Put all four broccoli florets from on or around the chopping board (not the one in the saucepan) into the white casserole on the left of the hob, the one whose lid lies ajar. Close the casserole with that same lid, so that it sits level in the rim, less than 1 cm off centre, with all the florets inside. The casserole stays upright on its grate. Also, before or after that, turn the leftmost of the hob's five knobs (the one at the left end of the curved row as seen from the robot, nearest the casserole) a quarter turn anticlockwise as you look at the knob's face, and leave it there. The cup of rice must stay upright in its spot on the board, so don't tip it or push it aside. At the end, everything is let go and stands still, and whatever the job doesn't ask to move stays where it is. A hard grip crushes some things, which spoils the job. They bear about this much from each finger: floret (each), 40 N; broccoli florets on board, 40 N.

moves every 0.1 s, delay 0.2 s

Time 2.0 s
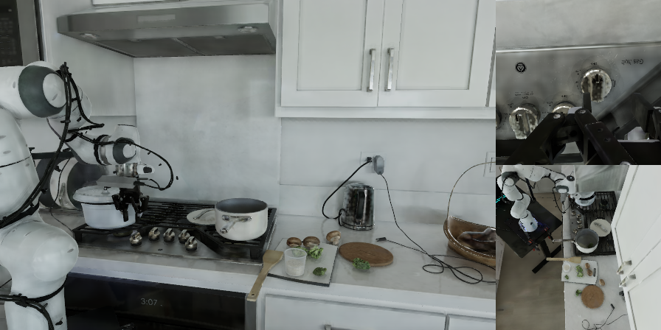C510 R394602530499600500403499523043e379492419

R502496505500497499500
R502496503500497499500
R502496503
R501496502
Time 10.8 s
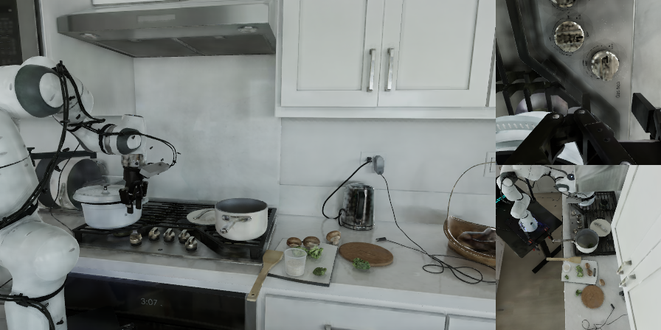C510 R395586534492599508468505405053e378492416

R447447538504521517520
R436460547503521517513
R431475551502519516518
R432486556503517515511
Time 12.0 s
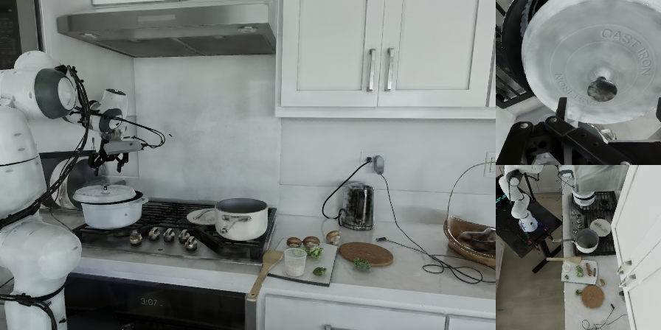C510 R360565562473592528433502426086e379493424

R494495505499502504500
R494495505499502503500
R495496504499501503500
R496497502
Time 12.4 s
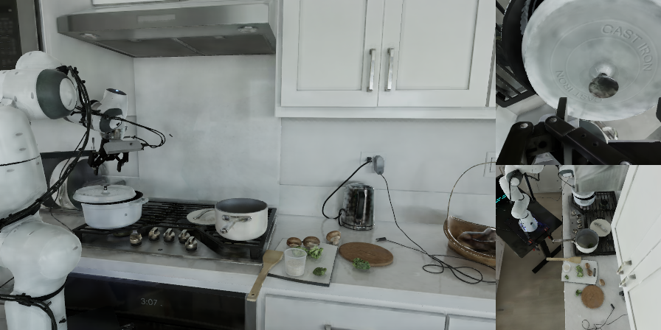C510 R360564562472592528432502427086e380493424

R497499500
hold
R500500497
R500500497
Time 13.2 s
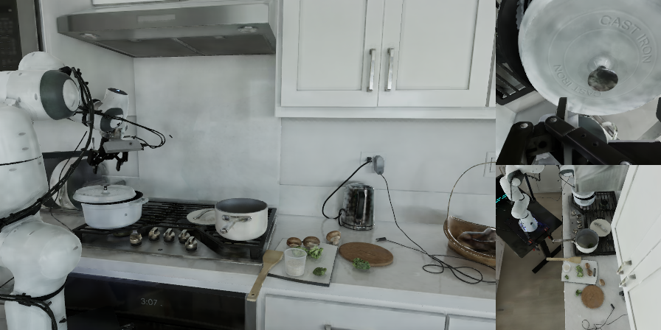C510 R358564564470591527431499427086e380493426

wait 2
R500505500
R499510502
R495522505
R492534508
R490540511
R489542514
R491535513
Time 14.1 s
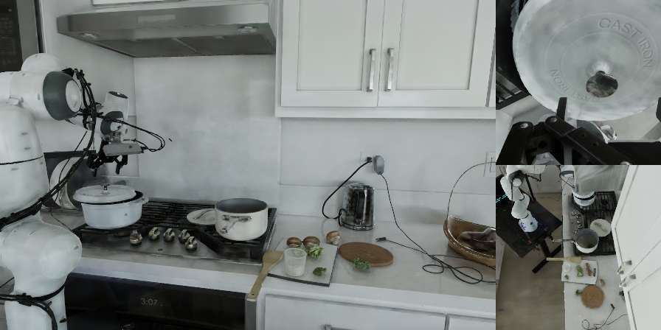C510 R357570564469592526432497427086e381493428

R494527511503500498500
R497516508503501497500
R500509505503500497500
R501505503503500497500
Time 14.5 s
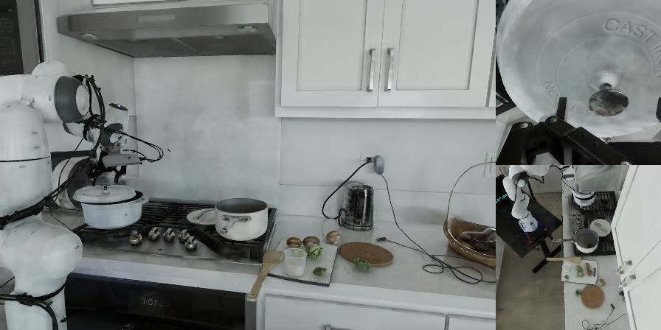C510 R354577567468591525432496427086e382494432

R502504502503500497500
R502504502503500497460
R502504502502500497460
R502504501502500497460
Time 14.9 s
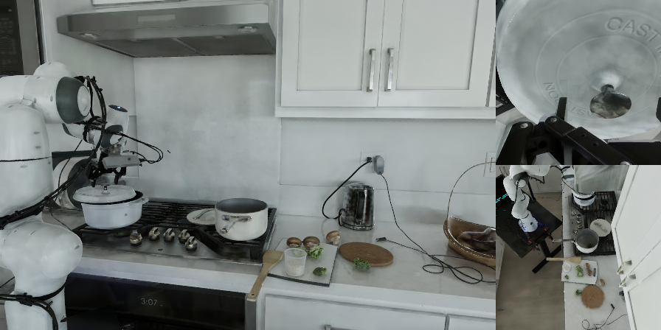C510 R354578567468591526432497427083e382494433

R501503500501500497460
R501502500501501498460
R501501499500501499460
R502500499500501500460
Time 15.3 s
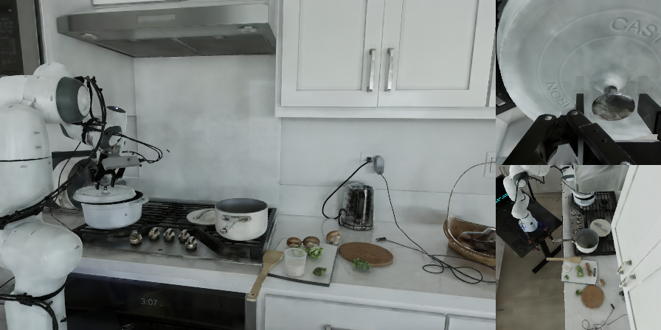C510 R354579568470591528432500427051e382494433

R502499498499500500462
R501499498499500500462
R502499498499500500462
R502499498
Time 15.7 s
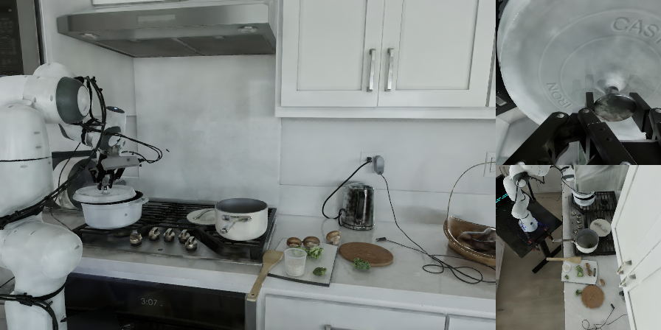C510 R354579568470591528432500427038e382494433

R501499498
R501499498
R501499498
R501494499
R501488500
R500477502
R498466505
R496462508
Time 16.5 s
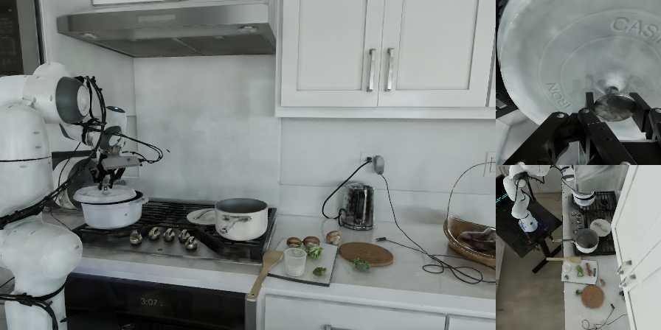C510 R355580567471592527431499427038e382494433

R494458511503500501490
R493460513505500502490
R493463513505500502490
R493466512505500502490
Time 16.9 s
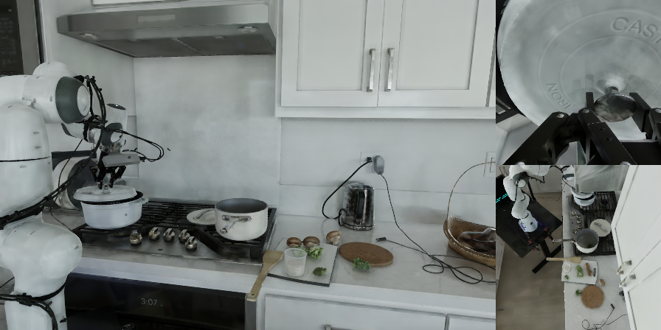C510 R355577566472593524432498427038e382494433

R493468511505500502490
R493469511505501502490
R494469512505501502490
R494472510504500502490
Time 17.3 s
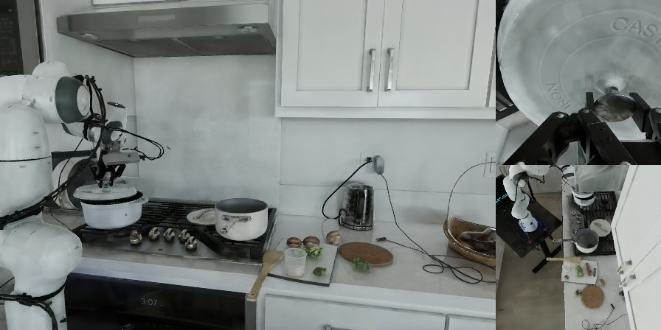C510 R355576567472593524432498427038e382494432

R494480506503500502490
R495490503
R496499501
R497504500
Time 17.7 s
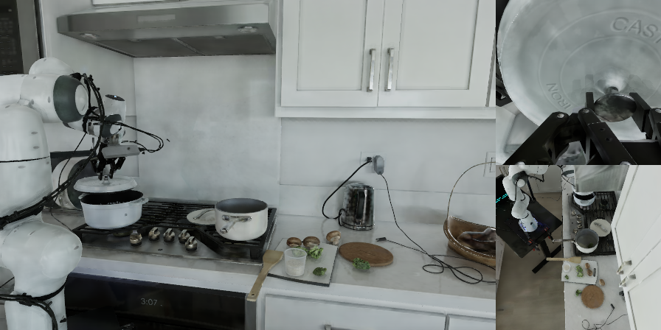C510 R355568569472592528431501427038e382494432

R498505500
R499505501
R500505501
R500504501
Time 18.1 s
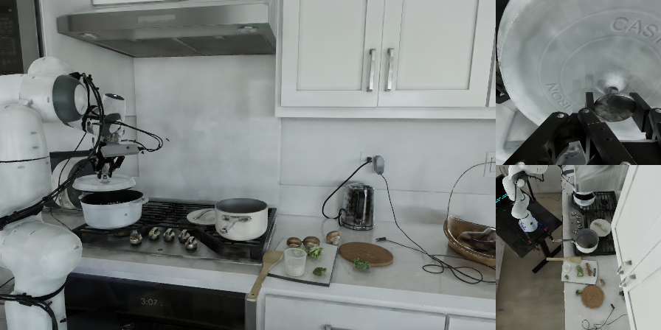C510 R354568569470591528431500427038e382494431

R501502501
hold
hold
R501499502
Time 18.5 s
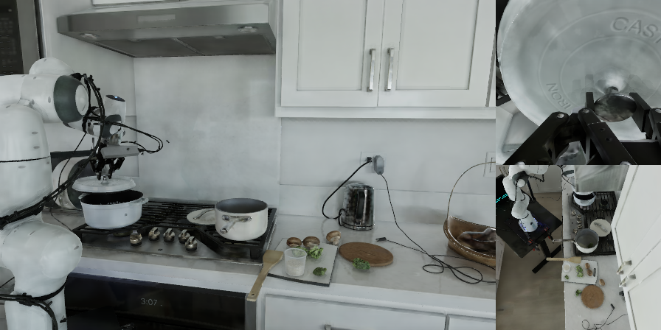C510 R354569569470591527431499427038e382494432

R501499502
R501499502
hold
hold
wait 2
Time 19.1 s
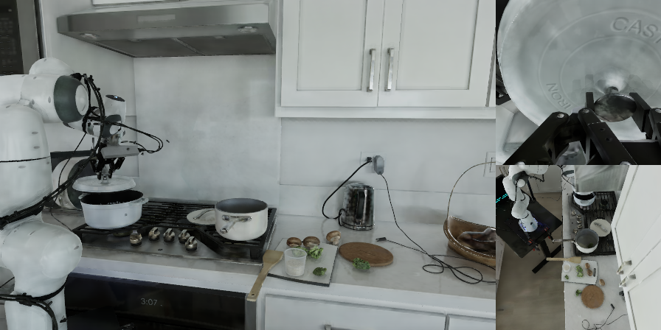C510 R354569569470591528431500428038e382494432

R505500504500502499490
R510500509500504499490
R525501522499510499490
R538501534499516499490
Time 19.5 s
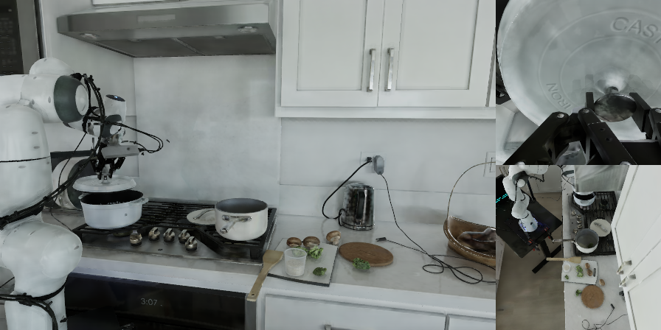C510 R354569569470591528431500428038e382494432

R552501549499522498490
R560500560499526498490
R564500566499527499490
R564500569499528499490
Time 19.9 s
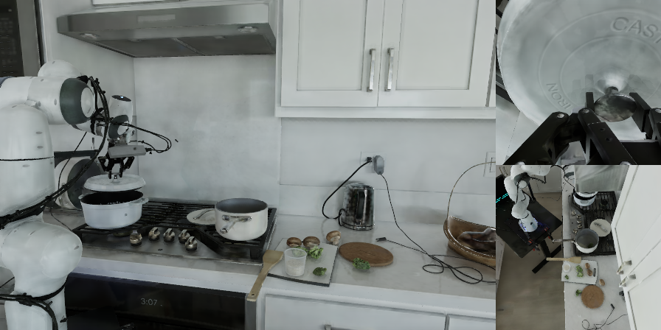C510 R365569577476591533421501438038e385496436

R564500570499528499490
R562500570499529499490
R560500569499528499490
R559500566498528499490
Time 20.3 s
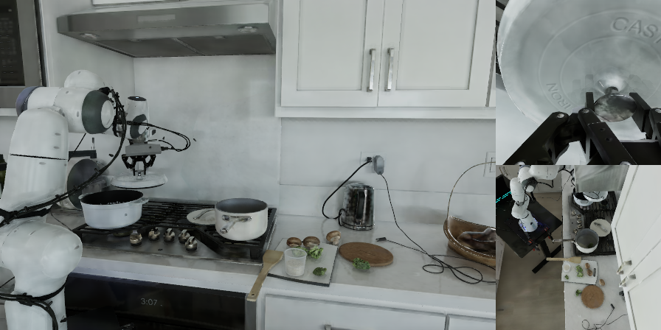C510 R387569596488591539406503465038e392503451

R552506558497526499490
R546511552497525499490
R534526541498518499490
R525538531498512498490
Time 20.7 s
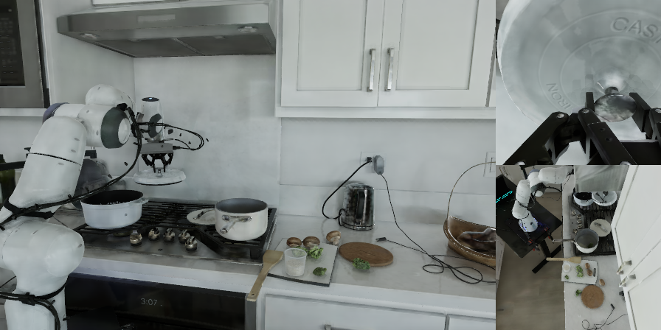C510 R402570610497592540401503487038e395511463

R515554520498507498490
R510563513499505498490
R507562508500504498490
R505558504500503497490
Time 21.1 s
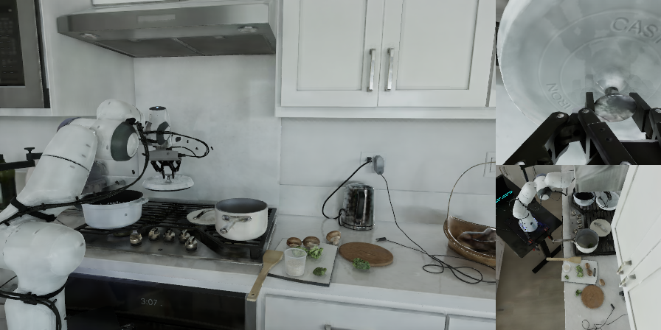C510 R408583619500592539400502497038e397521473

R504545500499503497490
R503533498499502497490
R502523497500502497490
R502519497500502497490
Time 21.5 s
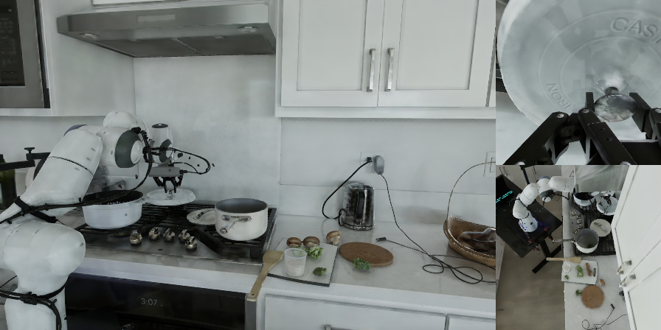C510 R409598620501592539400501498038e398525476

R502518496500502497490
R503518496499502497490
R503514496499502497490
R503510497499502498490
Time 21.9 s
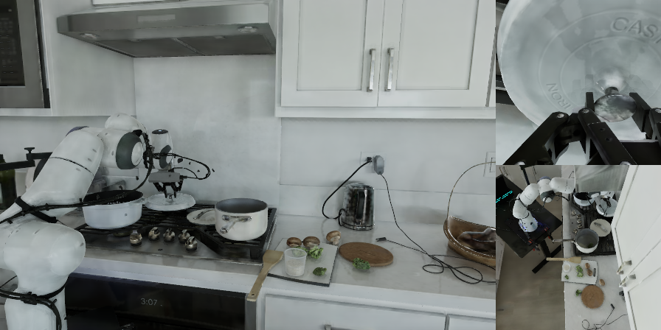C510 R409603620501592539400502498038e398527477

R502506498500502498490
R502503498500502498490
R502503497500502498490
R502503497499502498490
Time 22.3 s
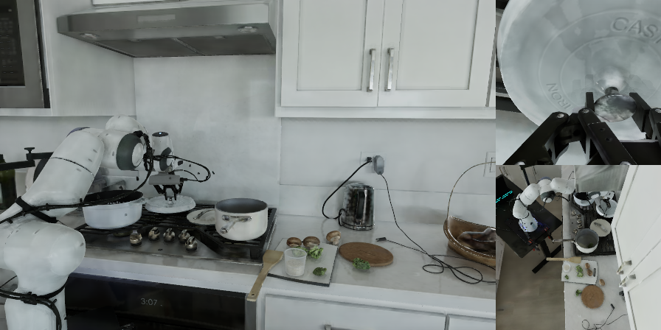C510 R409605620501592539400502498038e399527477

R501503497
R500502497
R499501498
R498500498
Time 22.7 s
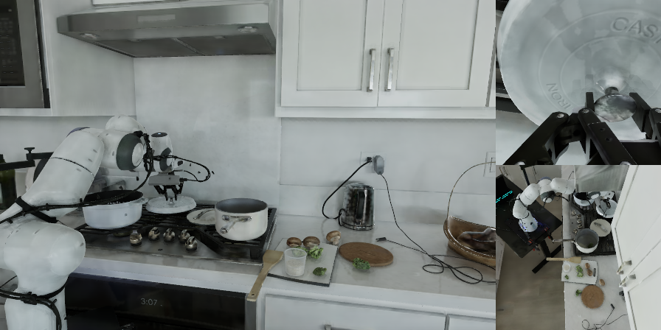C510 R410606620503592538400504500038e399527477

R498499499
hold
hold
hold
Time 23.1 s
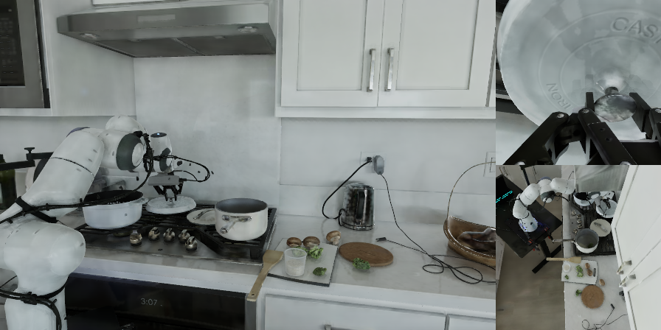C510 R409606620503592538400504500038e399527477

R501500498
R501500498
R501500498
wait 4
R500500499500500500528
R500500499500500500528
